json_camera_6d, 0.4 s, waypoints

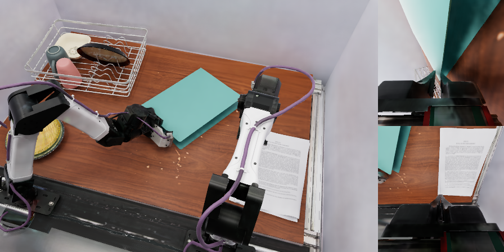R 171 54 905, 10 25 96, 96 22 -15, 0. L -137 -48 1150, 49 -29 82, -30 83 47, 12. Camera 945, 0 -58 -82
{"right": {"position": [0.171, 0.054, 0.905], "rotation": [0.246, -0.943, 0.223, 0.964, 0.216, -0.153], "gripper": 0.000}, "left": {"position": [-0.137, -0.048, 1.150], "rotation": [0.819, 0.478, -0.319, -0.302, 0.831, 0.468], "gripper": 0.012}}

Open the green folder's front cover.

{"right": {"position": [0.171, 0.054, 0.905], "rotation": [0.246, -0.943, 0.223, 0.965, 0.215, -0.153], "gripper": 0.000}, "left": {"position": [-0.142, -0.013, 1.125], "rotation": [0.856, 0.431, -0.286, -0.277, 0.850, 0.449], "gripper": 0.000}}
